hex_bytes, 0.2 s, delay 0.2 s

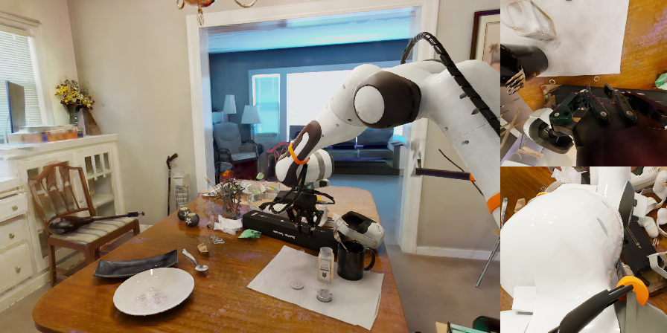R 194 449 995, 6 100 4, -84 3 54, 38. Camera 535, 0 20 98, 100 1 0

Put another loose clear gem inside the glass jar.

8037FA8867FE8087FE909
